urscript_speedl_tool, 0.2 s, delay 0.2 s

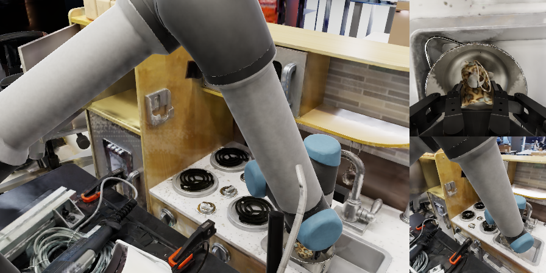R 244 675 661, 4 100 4, 73 0 -69, 37. Camera 656, 0 49 87, 100 0 0

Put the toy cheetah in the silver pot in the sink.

speedl(in_tool([-0.001, 0.003, -0.010, 0.00, 0.00, 0.00]), a=5)
rq_move(114)
